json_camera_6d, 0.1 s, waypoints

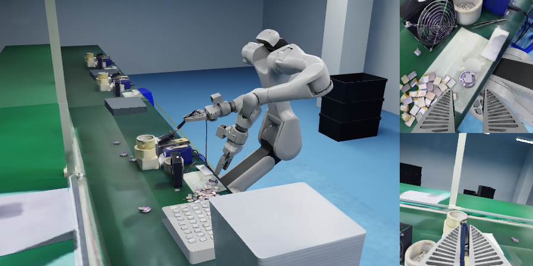R -69 -75 2064, -94 26 -23, -33 -48 81, 13. L 99 170 1824, -32 79 52, 57 -28 77, 59. Camera 865, 0 -94 -34
{"right": {"position": [-0.069, -0.075, 2.064], "rotation": [-0.101, -0.836, -0.540, -0.334, -0.483, 0.810], "gripper": 0.013}, "left": {"position": [0.099, 0.170, 1.824], "rotation": [-0.754, -0.546, 0.365, 0.574, -0.277, 0.771], "gripper": 0.059}}

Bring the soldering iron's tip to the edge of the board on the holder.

{"right": {"position": [-0.084, -0.062, 2.067], "rotation": [-0.099, -0.836, -0.539, -0.333, -0.482, 0.810], "gripper": 0.000}, "left": {"position": [0.098, 0.170, 1.824], "rotation": [-0.751, -0.551, 0.363, 0.574, -0.273, 0.772], "gripper": 0.060}}
